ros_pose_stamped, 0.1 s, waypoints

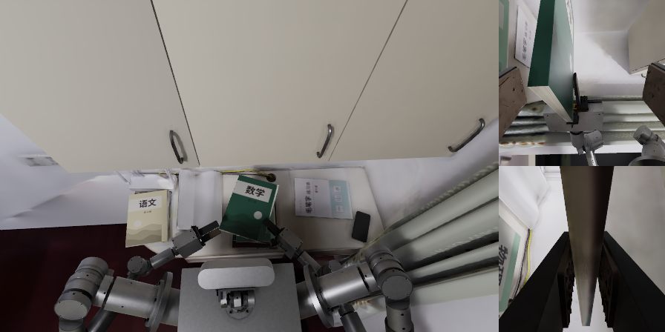R 266 -116 214, 75 66 -2, 1 2 100, 12. L 243 87 242, 47 -88 0, 0 0 100, 77. Camera -97 -20 1296, 51 -3 -86, -5 -100 1
right_pose: {position: {x: 0.2658, y: -0.1159, z: 0.2136}, orientation: {x: 0.291, y: 0.651, z: 0.639, w: 0.290}}
right_gripper: {position: 0.0125}
left_pose: {position: {x: 0.2429, y: 0.0873, z: 0.2418}, orientation: {x: 0.686, y: 0.168, z: 0.171, w: 0.687}}
left_gripper: {position: 0.0773}

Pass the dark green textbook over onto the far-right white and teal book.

right_pose: {position: {x: 0.2660, y: -0.1131, z: 0.2211}, orientation: {x: 0.292, y: 0.643, z: 0.645, w: 0.292}}
right_gripper: {position: 0.0000}
left_pose: {position: {x: 0.2413, y: 0.0932, z: 0.2456}, orientation: {x: 0.692, y: 0.169, z: 0.169, w: 0.681}}
left_gripper: {position: 0.0780}
